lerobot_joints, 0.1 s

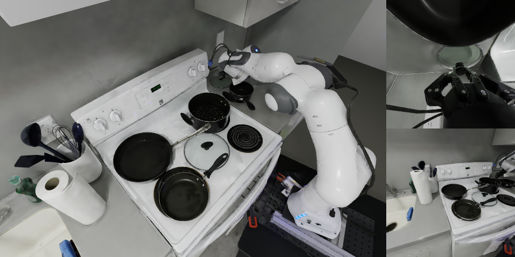R joints -15 44 -23 -85 58 158 -55, 701 -472 74, 57 -23 -79, 38 92 1, 35. Camera 258 527 832, 35 -53 -77, -83 -56 0
{"j1.pos": -15.3, "j2.pos": 43.7, "j3.pos": -22.8, "j4.pos": -85.3, "j5.pos": 57.8, "j6.pos": 157.7, "j7.pos": -54.6, "grip.pos": 39}

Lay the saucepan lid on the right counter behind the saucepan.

{"j1.pos": -18.2, "j2.pos": 47.3, "j3.pos": -19.0, "j4.pos": -82.2, "j5.pos": 61.6, "j6.pos": 161.0, "j7.pos": -59.2, "grip.pos": 0}
